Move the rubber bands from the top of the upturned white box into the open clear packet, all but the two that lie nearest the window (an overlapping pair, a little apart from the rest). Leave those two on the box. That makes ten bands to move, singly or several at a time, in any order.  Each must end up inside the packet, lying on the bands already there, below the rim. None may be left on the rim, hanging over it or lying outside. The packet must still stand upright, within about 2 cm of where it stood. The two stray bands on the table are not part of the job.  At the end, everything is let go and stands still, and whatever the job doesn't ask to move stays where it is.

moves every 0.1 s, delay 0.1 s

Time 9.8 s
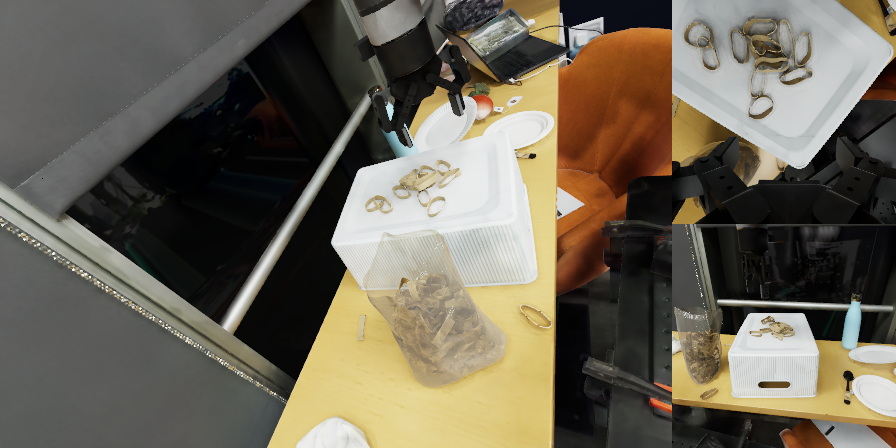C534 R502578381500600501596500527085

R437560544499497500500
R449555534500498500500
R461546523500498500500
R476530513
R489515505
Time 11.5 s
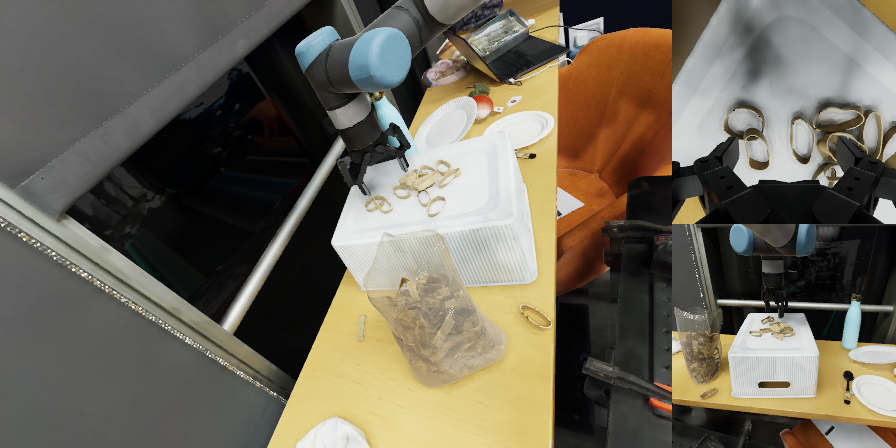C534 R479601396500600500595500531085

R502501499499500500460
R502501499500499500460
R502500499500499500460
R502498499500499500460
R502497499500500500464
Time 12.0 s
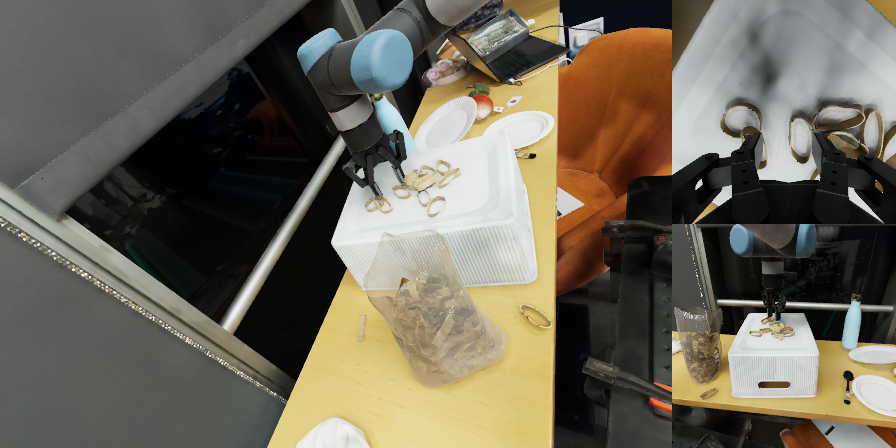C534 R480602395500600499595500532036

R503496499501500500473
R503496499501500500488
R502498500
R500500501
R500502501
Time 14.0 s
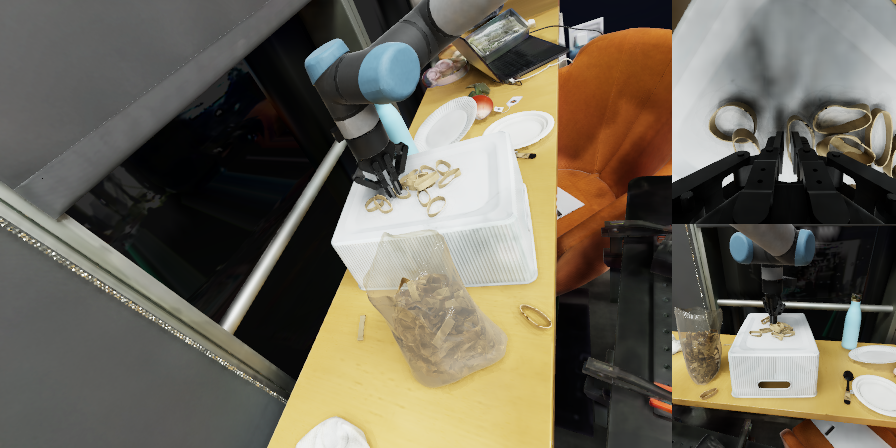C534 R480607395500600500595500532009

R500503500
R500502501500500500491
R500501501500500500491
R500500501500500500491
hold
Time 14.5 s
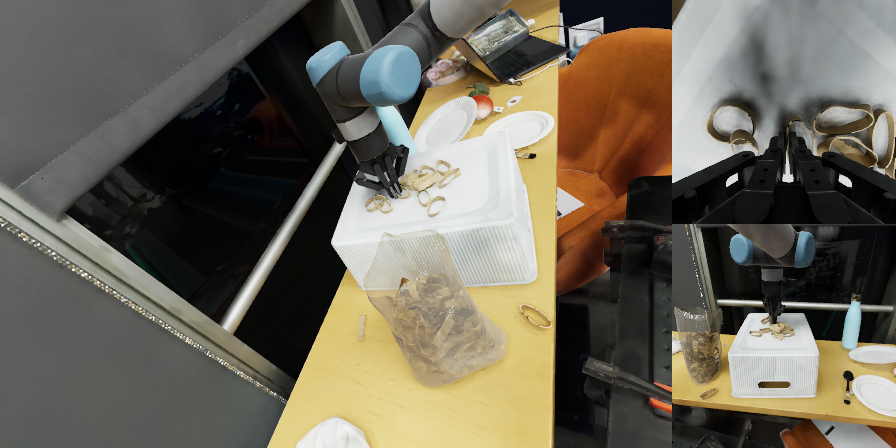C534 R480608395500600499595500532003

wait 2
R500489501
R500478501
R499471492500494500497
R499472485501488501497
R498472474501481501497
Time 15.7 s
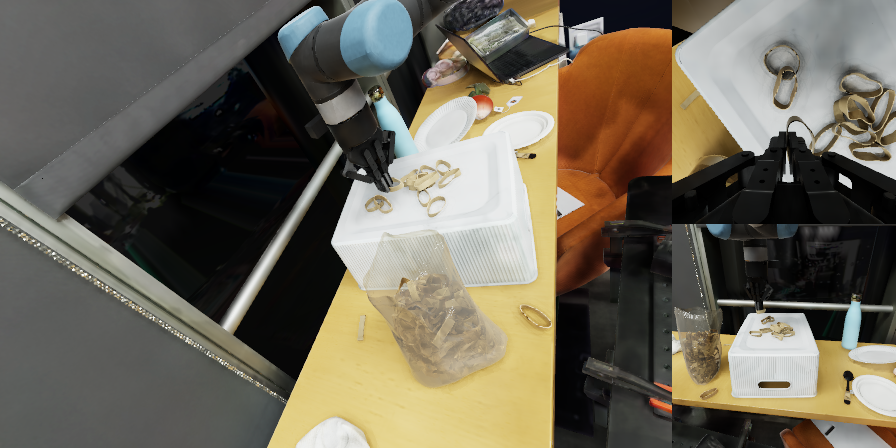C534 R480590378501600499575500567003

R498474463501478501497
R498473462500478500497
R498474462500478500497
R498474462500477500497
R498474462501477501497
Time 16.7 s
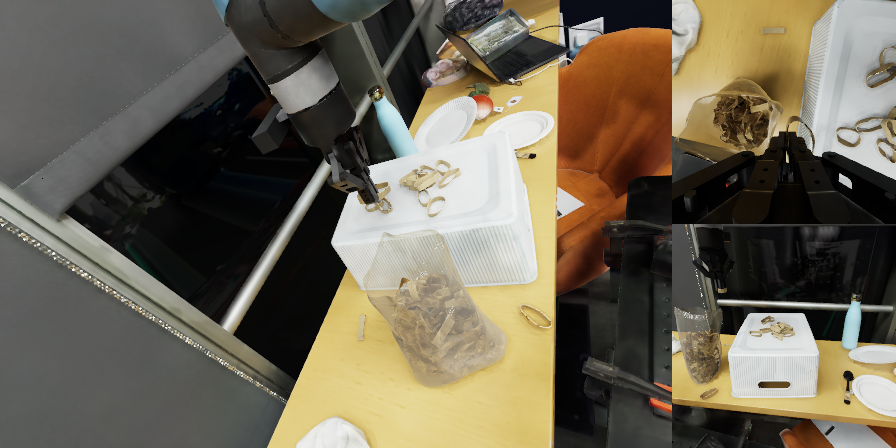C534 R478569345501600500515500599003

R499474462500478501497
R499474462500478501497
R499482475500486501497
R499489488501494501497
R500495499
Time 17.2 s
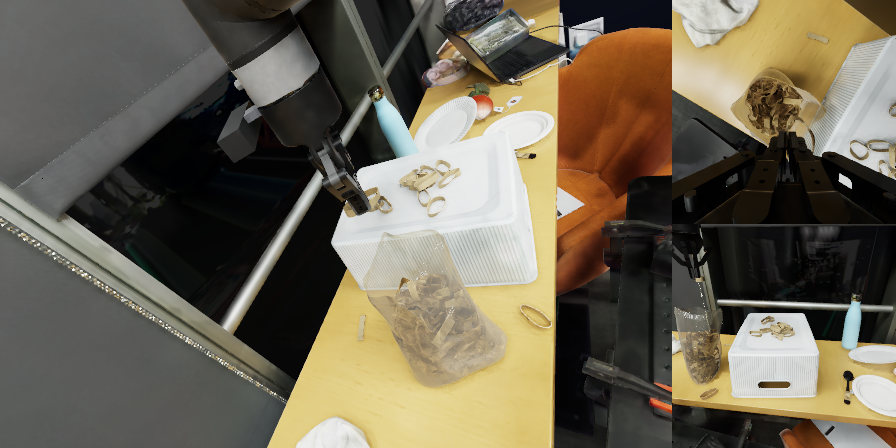C534 R477562333500600499489501599003

R500495499
R500496499
R500496499
R500497500
R500498500
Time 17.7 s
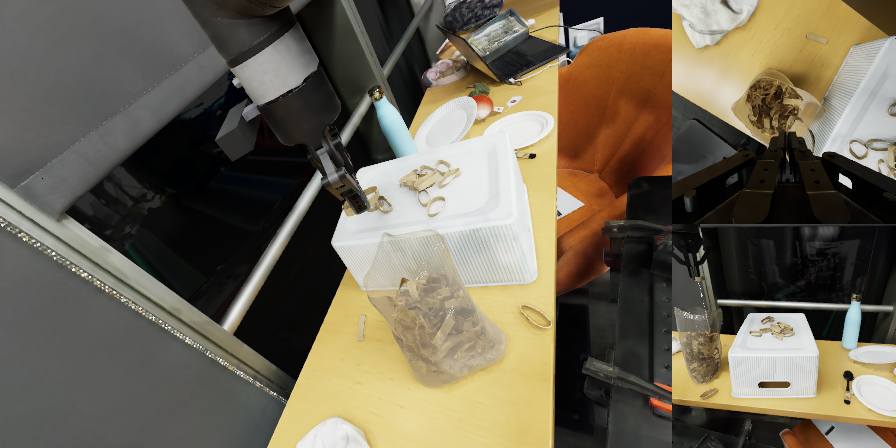C534 R477561332500600500489500599003

hold
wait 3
R498509501
R495535502500499500497
R492568502500498499497
R494595500499497499497
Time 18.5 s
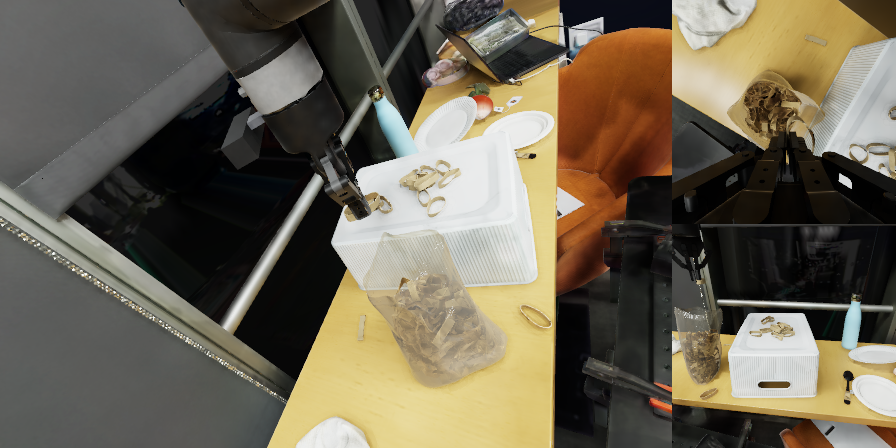C534 R476571333499600500488499599003

R499601496499497499497
R505591492499497499497
R506563492
R504533495
R502512498
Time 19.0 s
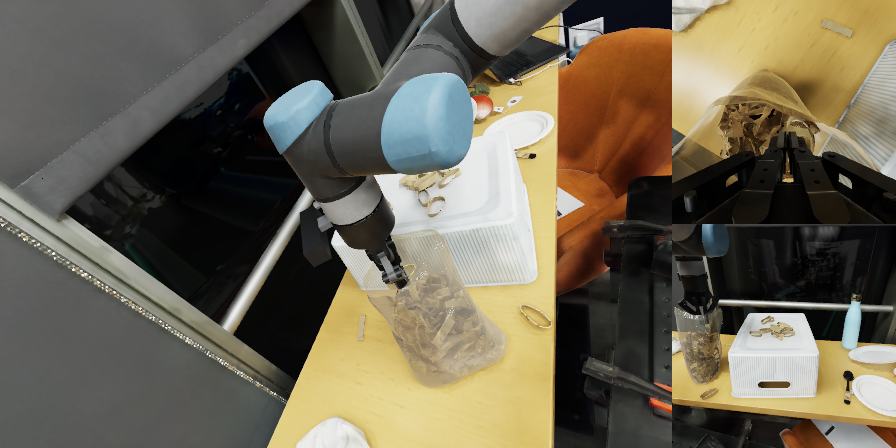C534 R476602331499600500484500599003

R502506499
R502505499
R502505499
R501504499
R501503499
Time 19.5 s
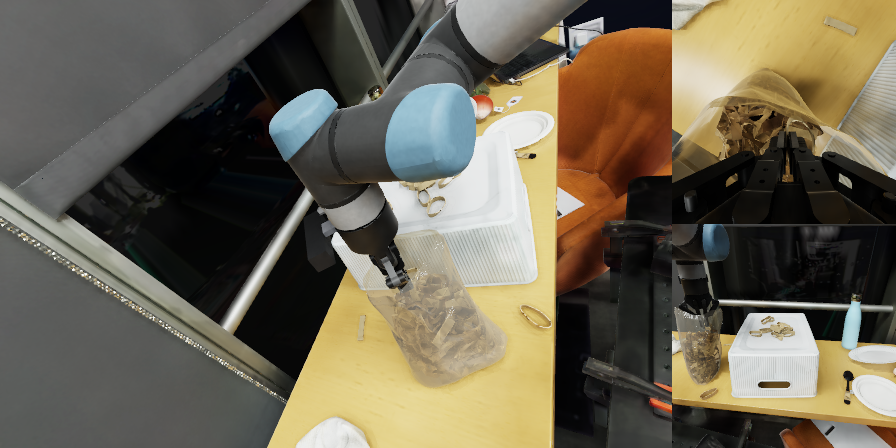C534 R476604331500600500484500599003

hold
hold
hold
hold
R500500500500500500514
R500500500500500500507
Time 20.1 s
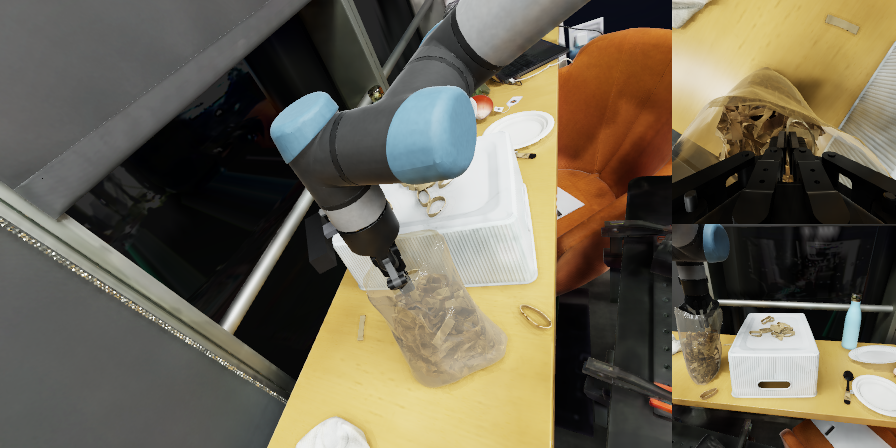C534 R476605331500600500484500599003

R500496500500500500507
R500492500
R500472500
R499454501
R499440501
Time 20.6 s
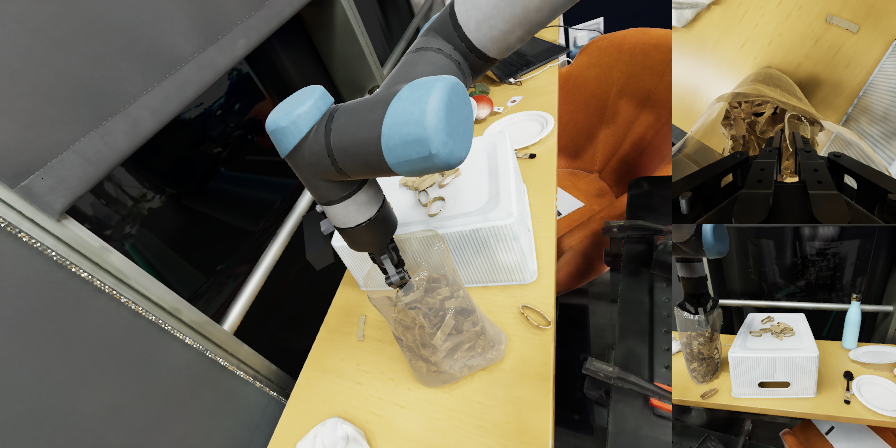C534 R477598331501600499484501599010

R499439501
R503445507501491501500
R506450514501483501500
R514457526501476501506
R518458533500477501506
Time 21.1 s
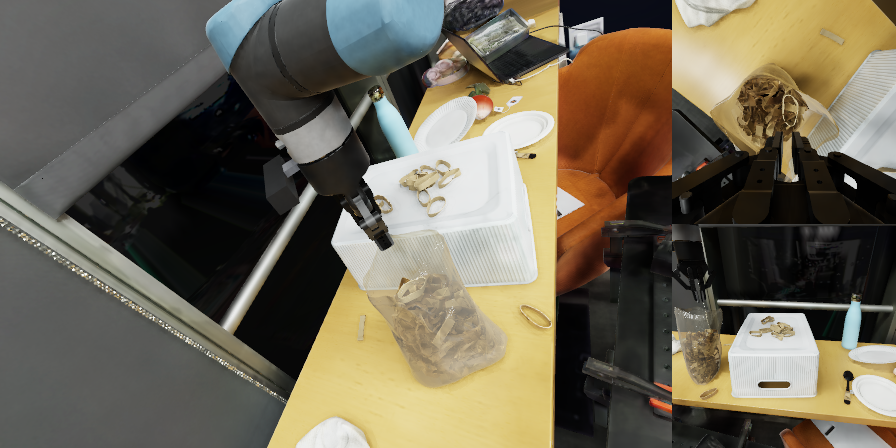C534 R479576335501600500468501595010

R514472525500485501506
R506485512500494501500
R500495501
R500495501
R500495500
R500495500
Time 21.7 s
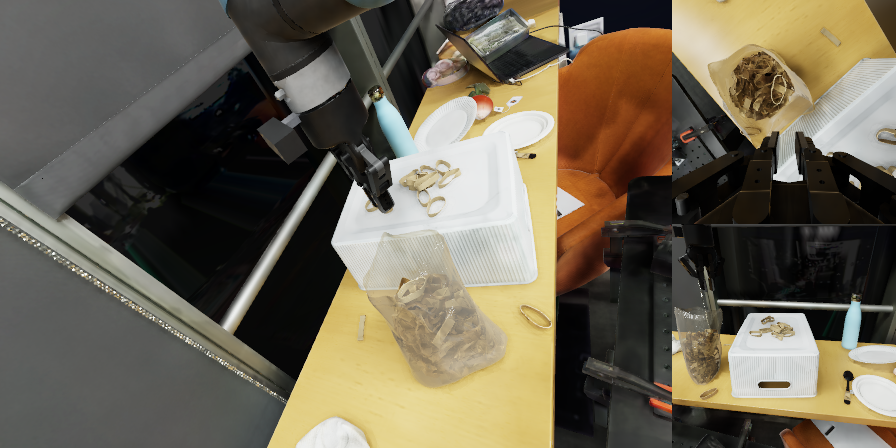C534 R482570341501600499456501590016

R500496500
R500498500
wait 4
R501502503501499500500
R503510511501496500500
R507522522500491500500
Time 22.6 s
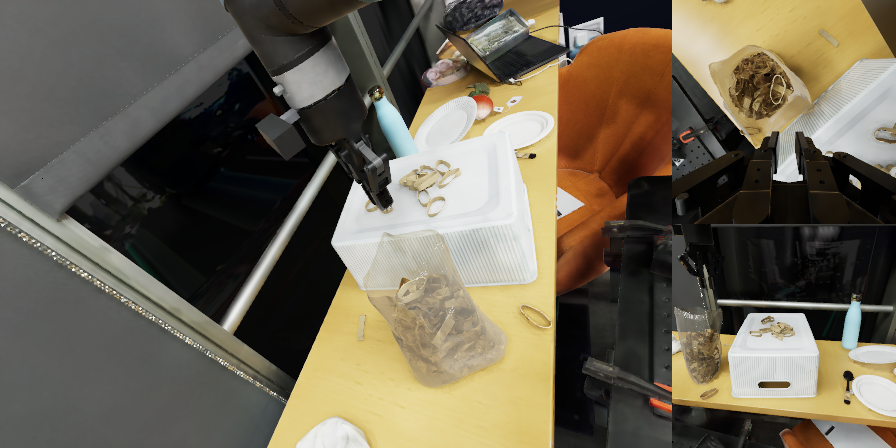C534 R482570342500600500455500589016

R512534533499486500500
R518543540499482500500
R522549543500480499500
R526551542500479499500
R528551540500480499500
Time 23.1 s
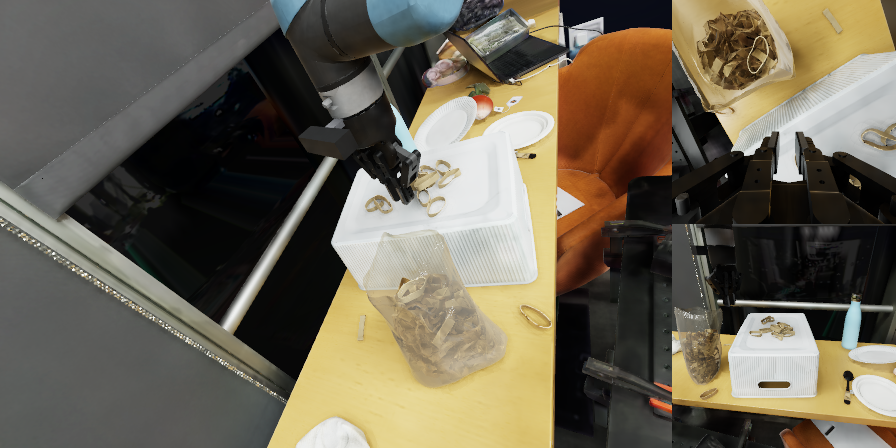C534 R490586359500600501433499574016

R529548536499481499500
R527543530499484499500
R522535522499487499500
R515524512499492499500
R507514505499496499500
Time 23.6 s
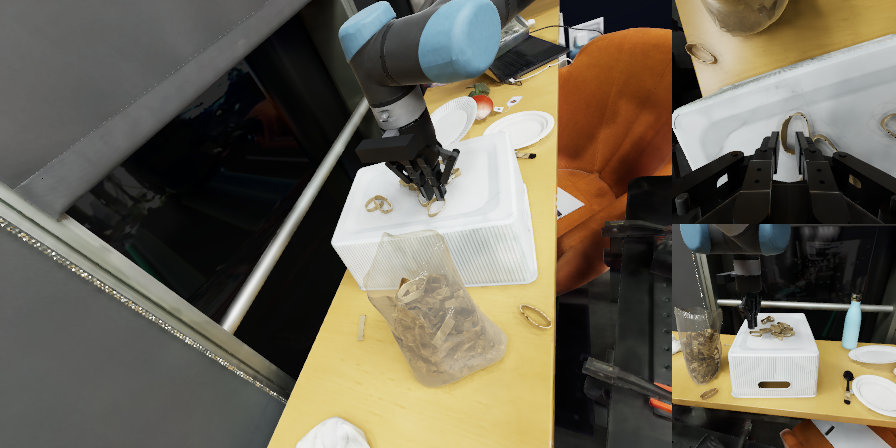C534 R500602372500600501417499556016

R503507500
R502506499
R502505499
R502505499
R501505499
R501504499
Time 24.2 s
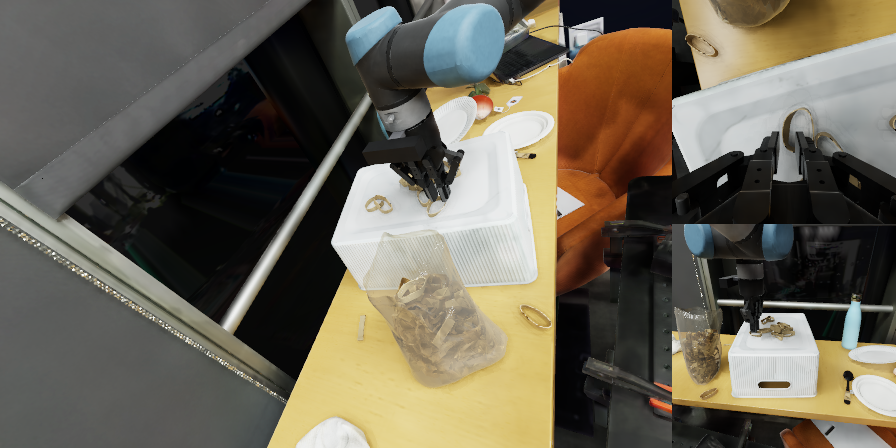C534 R501603372500600500417500556016

R500502499
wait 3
R500502499500501500500
R500503498500503500500
R500503498500503500500
R500503498
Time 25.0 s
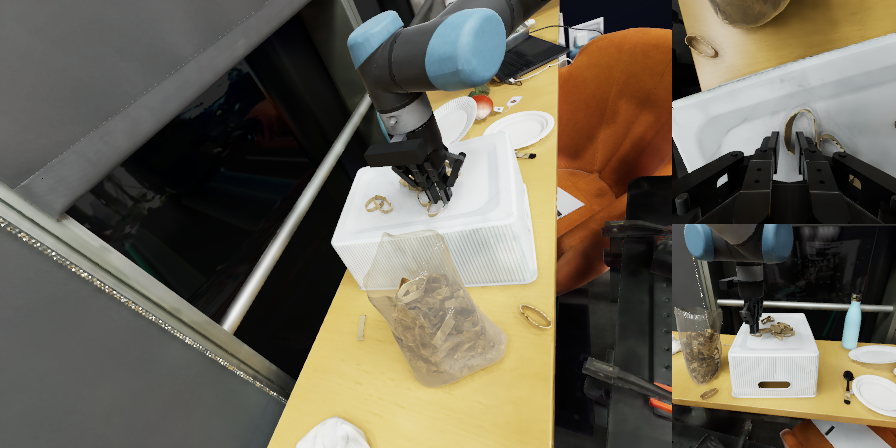C534 R501604372500600500418500558016

R500503499
R500504499
R499504500
R499504499
R500503499
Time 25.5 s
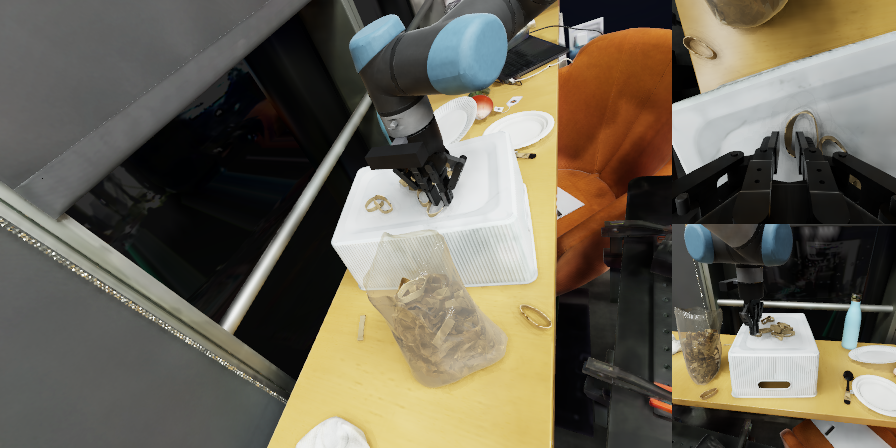C534 R501605372500600500418500558016

R500503499
R500503500
R500503500
R500503500
R500504499
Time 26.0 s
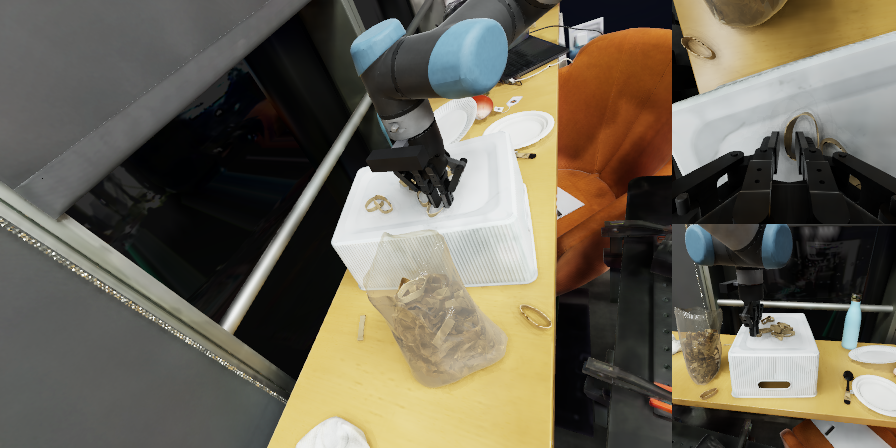C534 R501606372500600500418500558016

R500504500
R500503499
R500502500500500500484
R500501500500500500484
R500501500500500500484
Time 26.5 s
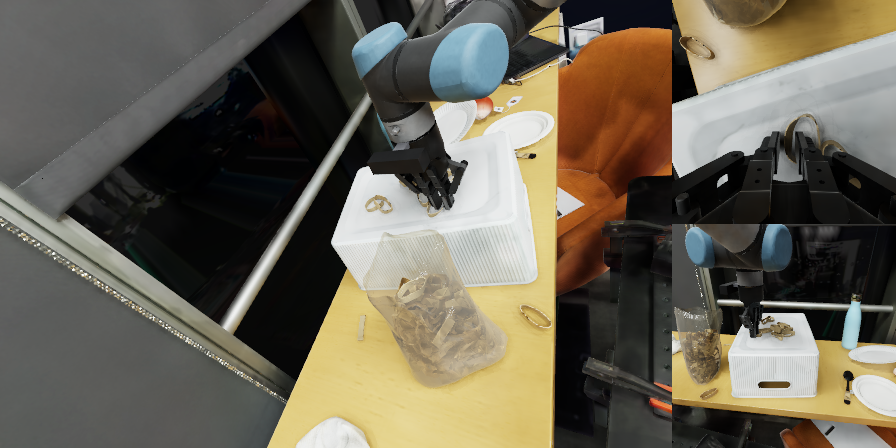C534 R501607372500600500418500558006

R500501500500500500494
R500501500500500500494
R500501499500500500494
R500490499
R500479499
R496471491499506500494
R491471482497513499500
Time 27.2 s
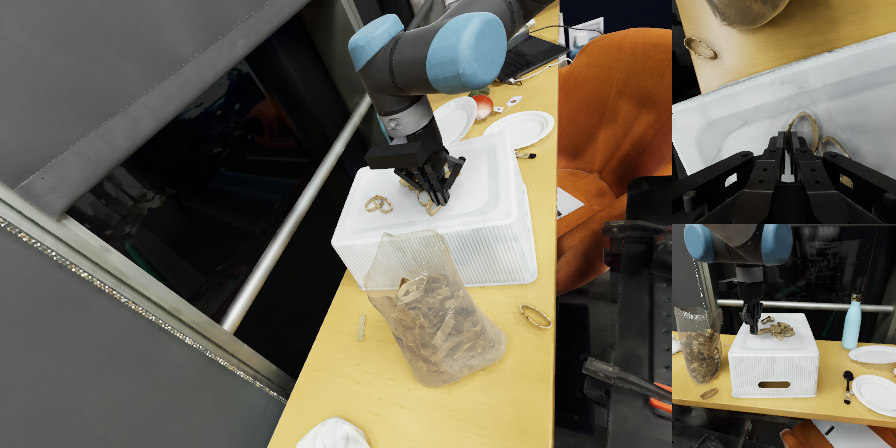C534 R501602371501600499419501559004

R484469471496519498500
R481467466496521498500
R479466462496522498496
R479467461496523499496
R478467461496523498496
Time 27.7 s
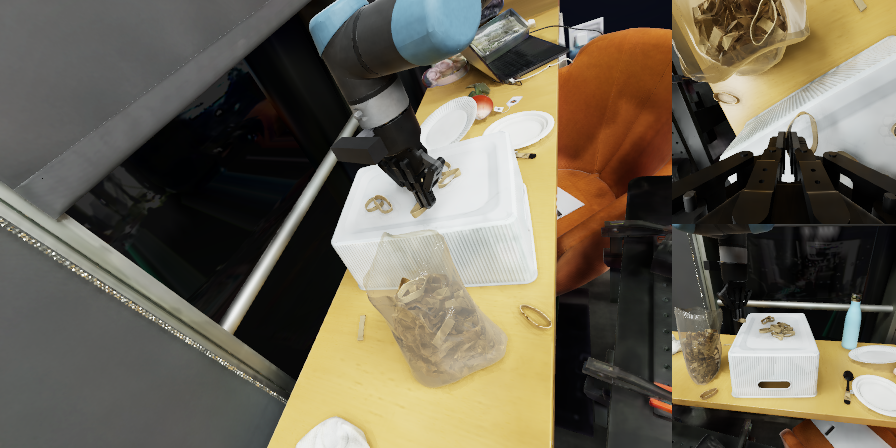C534 R493590356503600491442509581004

R478467461496523498496
R478467461496522498496
R478468461496522499496
R478468460496523499496
R478468460495523498496
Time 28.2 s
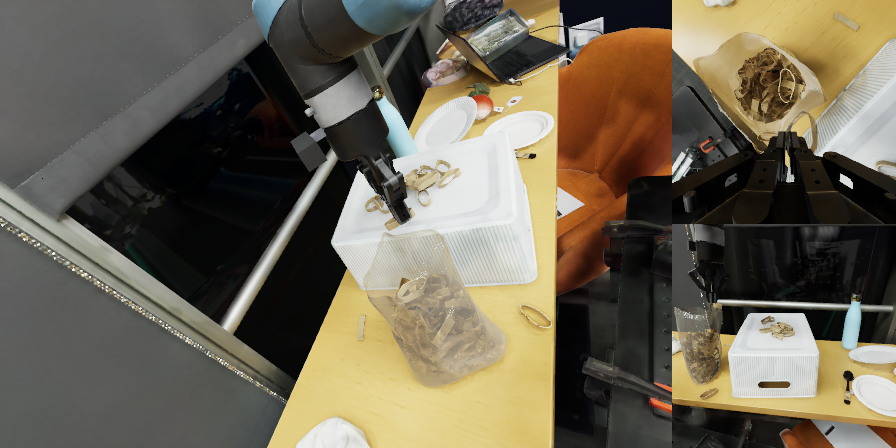C534 R484578338503599483475517595004

R479468460495523498496
R478468460495522498496
R486479474498514499496
R493488488499506500496
R500497500
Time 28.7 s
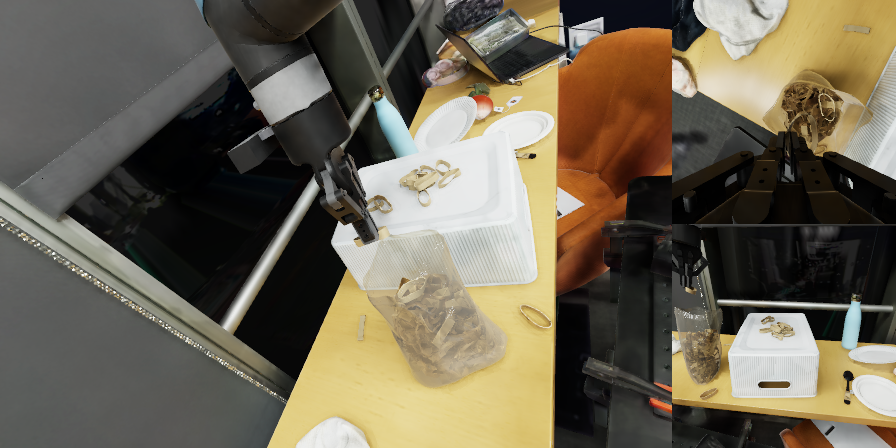C534 R477568325501597477501523597004

R500496500
R500497500
R500497500
R499497500
R500498500
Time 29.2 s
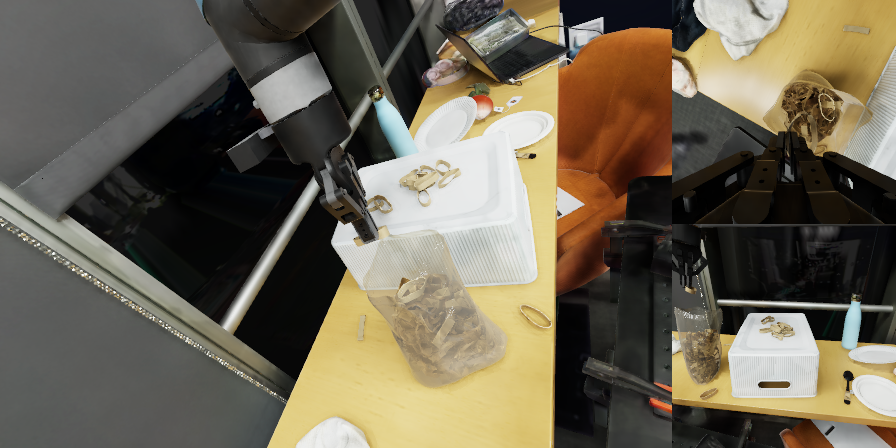C534 R477567325500597477501523597004

hold
hold
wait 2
R499505501501501500496
R498519504504503499496
R498537508507505499496
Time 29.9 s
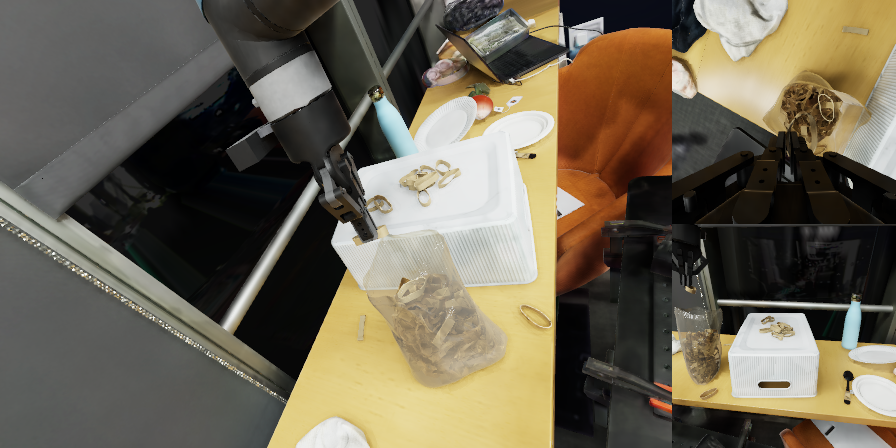C534 R477569325500598479502521598004

R499554511509507498496
R502563511510508498496
R504565510511509498496
R506559507511509498496
R507548505509508499496
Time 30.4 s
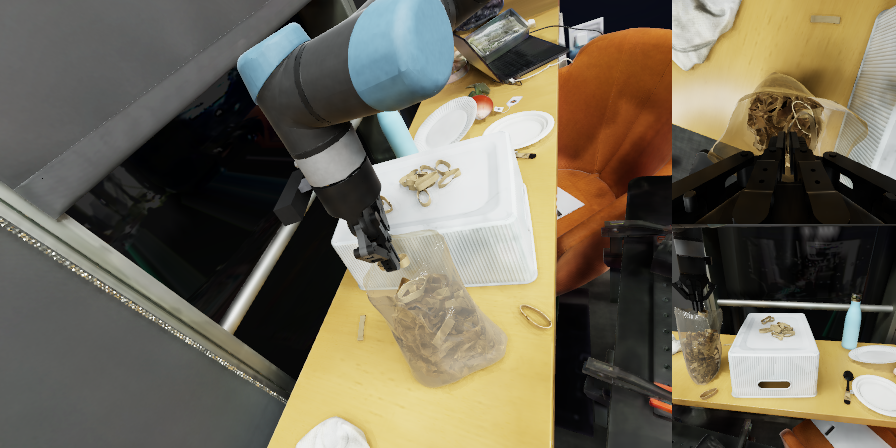C534 R477593330499600495515505599004

R506533502505505499496
R504518500502502499496
R501508499
R501504499
R501504499
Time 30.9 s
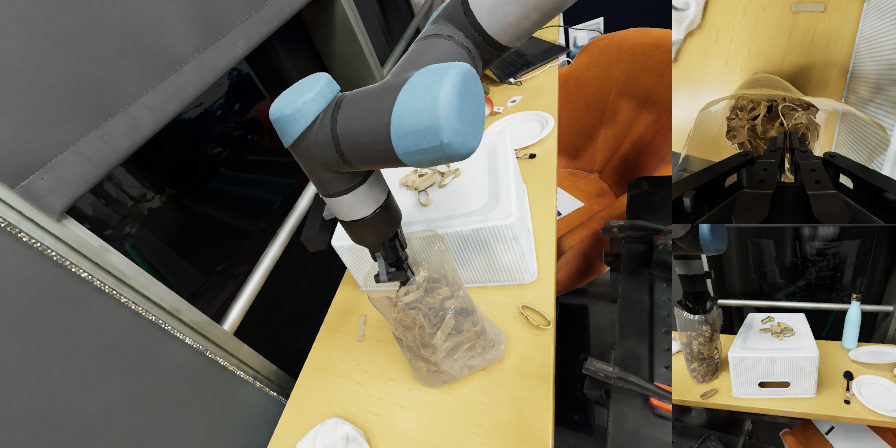C534 R479601331500600500519500598004

R501504499
R500504499
R500502499
hold
hold
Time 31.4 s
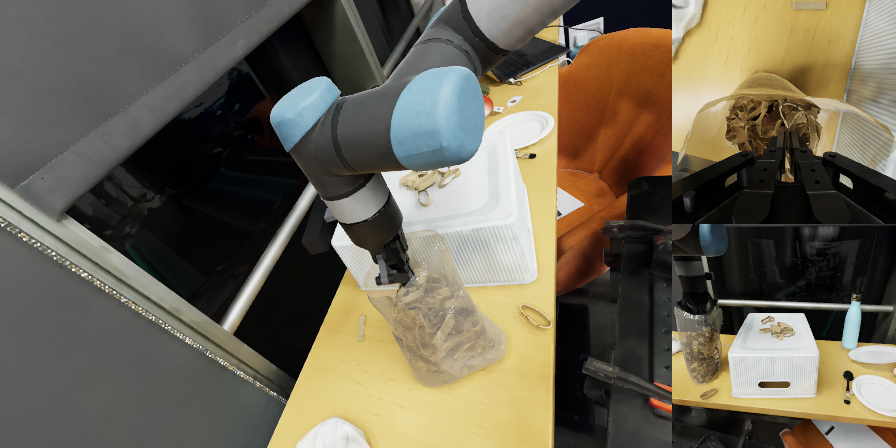C534 R479601330501600500519500598004

hold
hold
R500500500500500500514
R500500500500500500507
R500496500500500500507
R500492500
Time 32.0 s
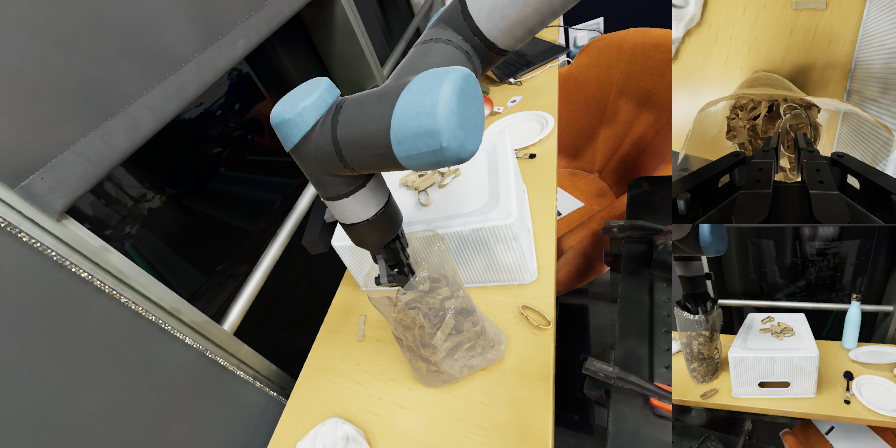C534 R479601330501600500519500598011

R500475500
R500461501
R499449501
R499449501
R502451508501509501500
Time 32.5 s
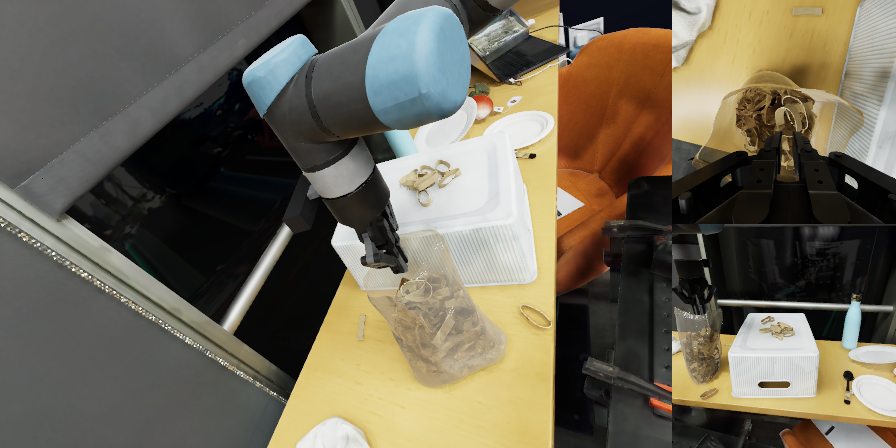C534 R479587330501600499519500598011

R505454515501517501500
R509458528501524501540
R511460536500524501540
R508474527500515501540
R504486512500506501540
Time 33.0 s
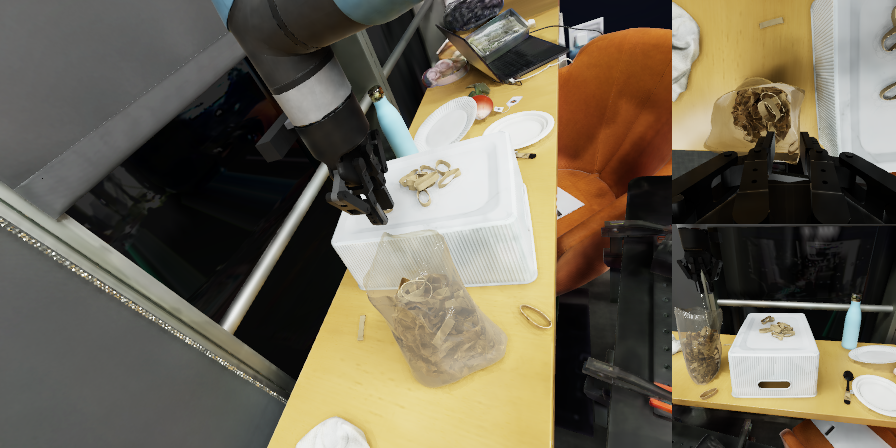C534 R482570341501600499547500588035

R501496501501500501533
R501496501501500501521
R500497501500500500509
R500498500
hold
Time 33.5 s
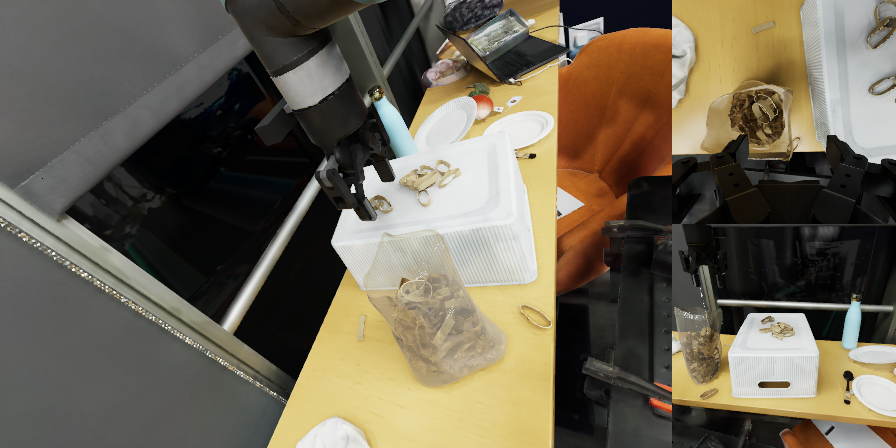C534 R482569341501600499547500588068

hold
hold
hold
R502509516500506500500
R508532555500519500500
R520562601500536500500
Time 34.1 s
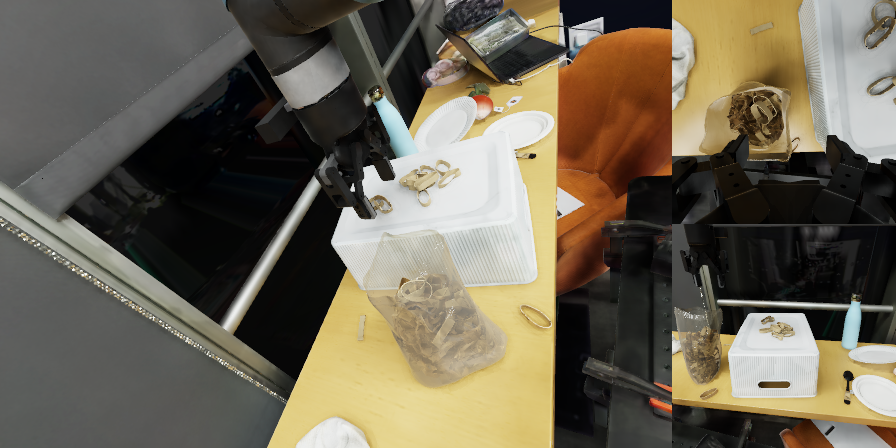C534 R483572348500600500554500584068

R536583628500546500500
R529559586500532500500
R533554571500527499500
R526539547499519499500
R523533540499516499500
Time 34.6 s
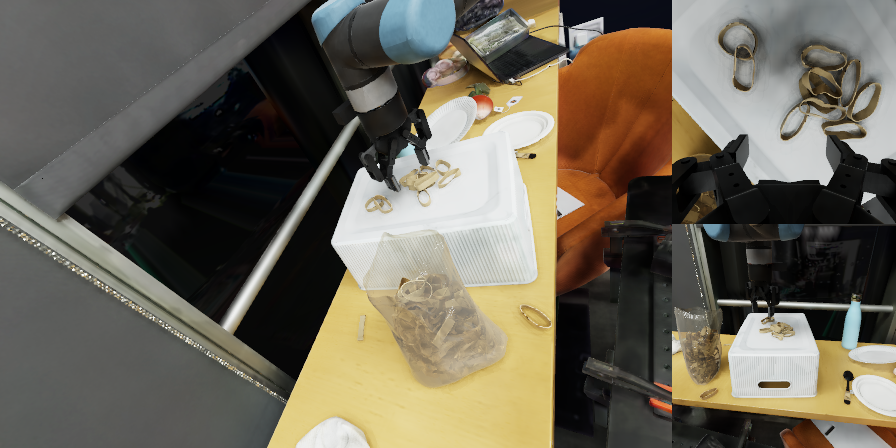C534 R496599390500600500589500546068

R507511510499504500500
R500503499
R500503499
R500503499
R500503499
R500502499
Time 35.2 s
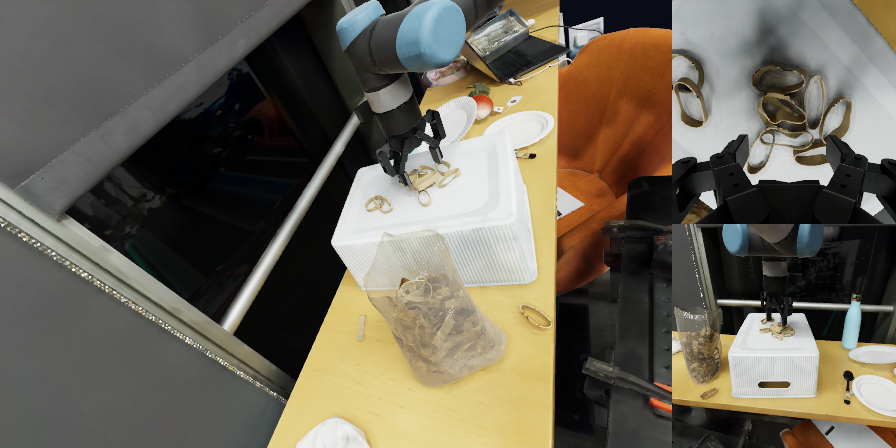C534 R498601392500600500591500542068

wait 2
R500502500
R500504500
R500504500
R500504500
R500503500
R500503500
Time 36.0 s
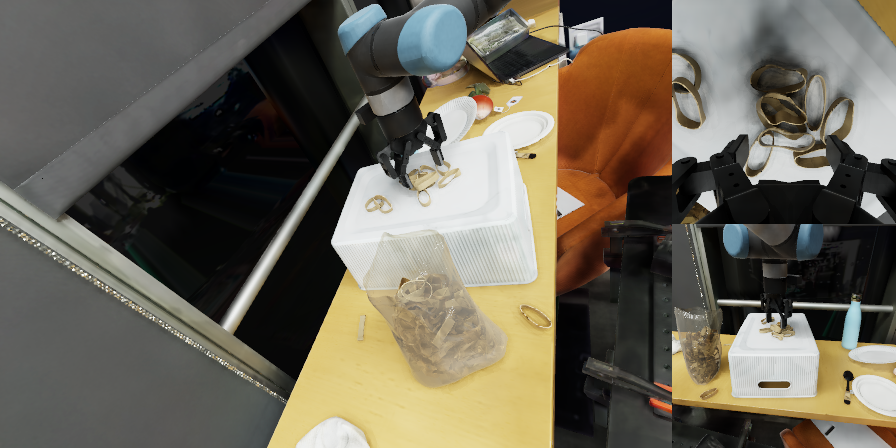C534 R498603392500600500591500542068

R500503500
R500503500
R500504500
R500503500
R500504500
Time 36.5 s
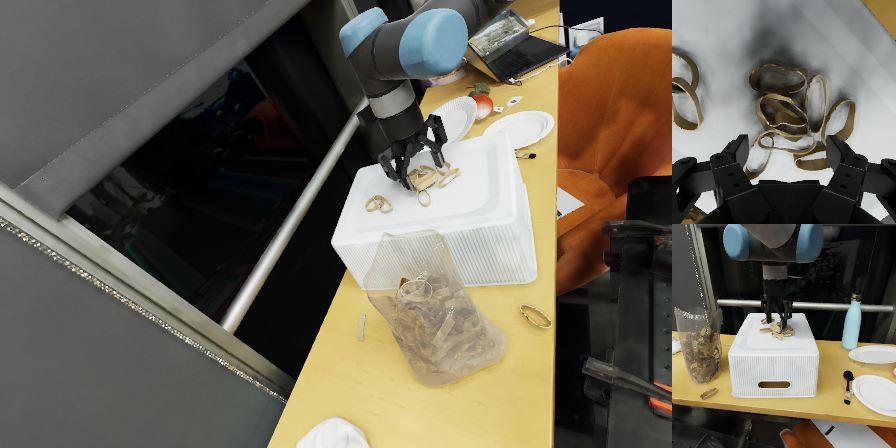C534 R498604392500600500591500542068

R500503500
R500504500
R500502500
R500502500500499500467
R500501500500499500467
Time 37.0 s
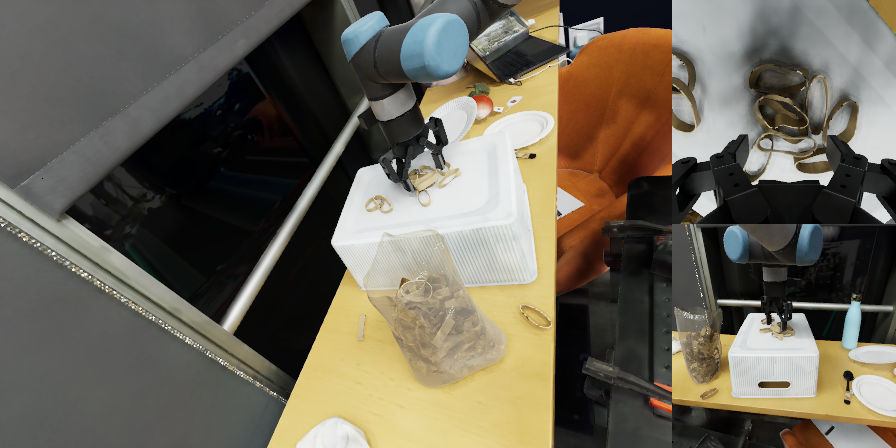C534 R498605392500600500591500543068

R500500500500499500468
R500500500500500500483
R500500500500500500486
R500500500500500500486
R500500500500500500486
hold
R500489500
R500478500
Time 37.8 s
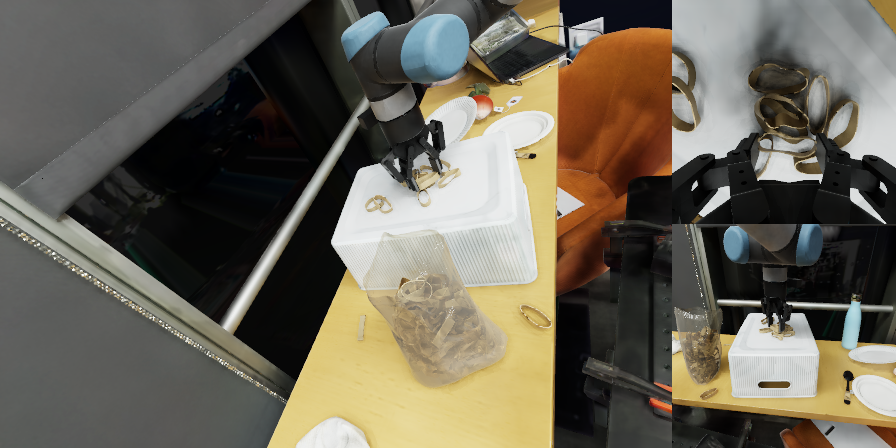C534 R498605392500600499590500543049

R496468489
R492466477501499499490
R488463462502499498490
R486461456503499498490
R485460452503499498490
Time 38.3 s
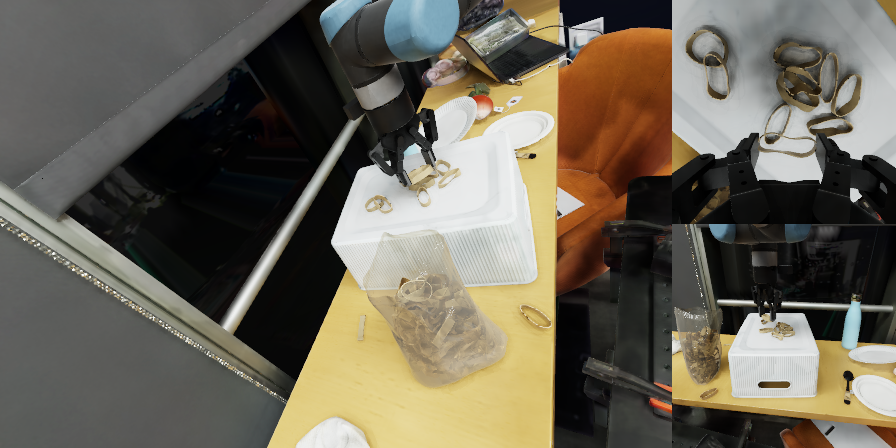C534 R495591380503600500590497544049

R485462451502499498490
R485463451501499498490
R485462451502499498490
R485462451502498498490
R485462450503498498490
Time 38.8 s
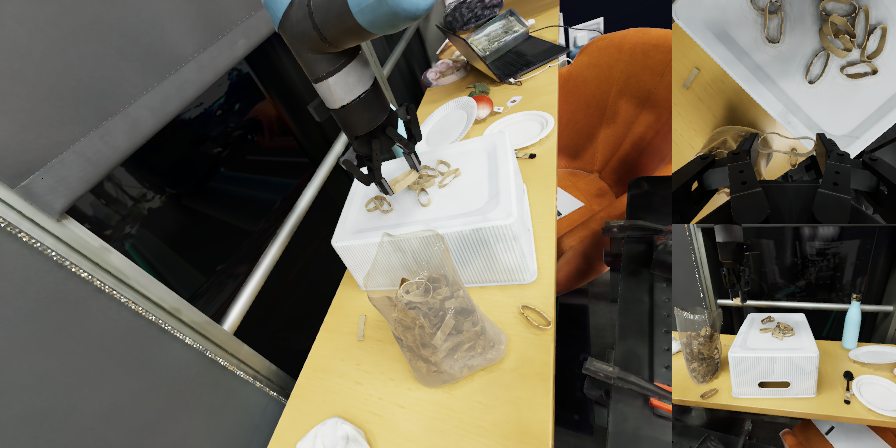C534 R488577358507600502589493546049

R485462450502499498490
R485462450502499498490
R485462450
R484462450502499499490
R490474468
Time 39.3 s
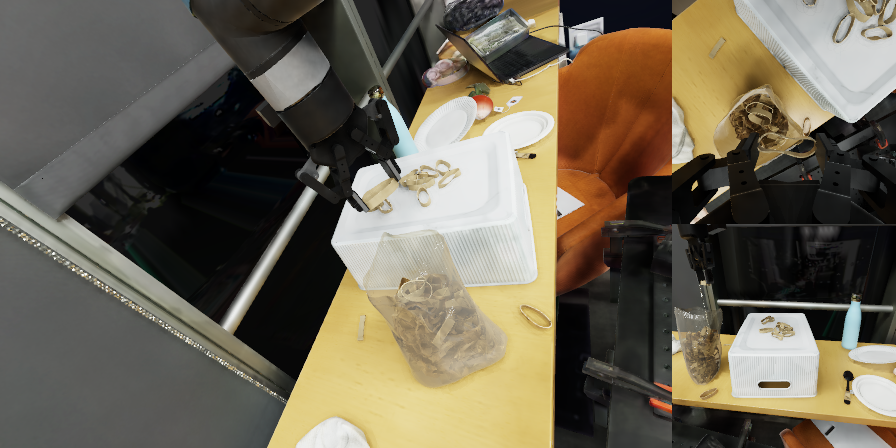C534 R482562335510599504587489547049

R495486486
R500496501
R500495500
R500496501
R500497500
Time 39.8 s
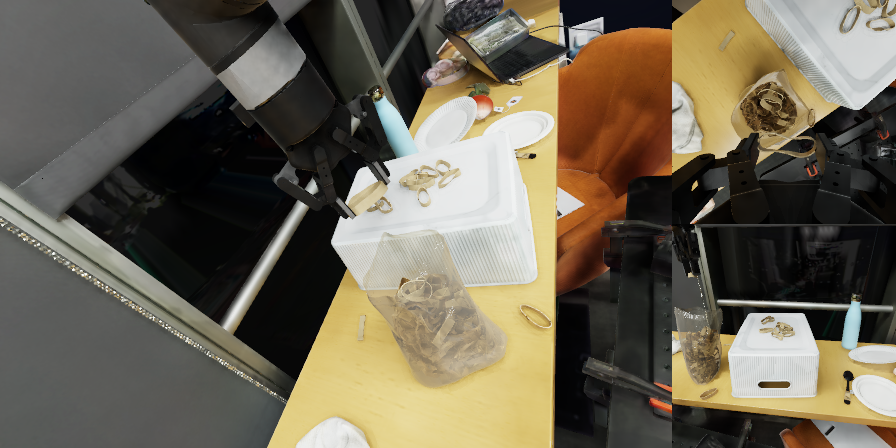C534 R481559332511599505587488547049

R500498501
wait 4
R498509500
R494534500499500502490
R490565499497500504490
R491590496496499506490
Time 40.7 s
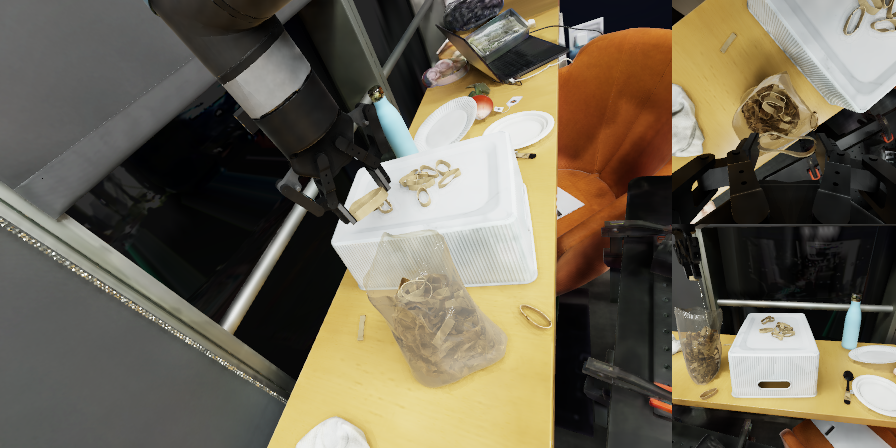C534 R479568332508600505588491547049

R495595492496499506490
R502585489496499506490
R504559491497500504490
R504531495
R502512498
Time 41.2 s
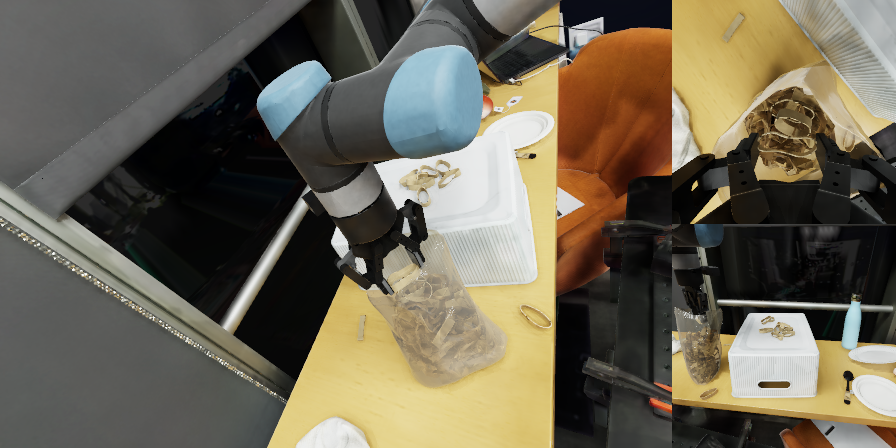C534 R478598329499600501587501548049

R501506499
R501505499
R501504499
hold
hold
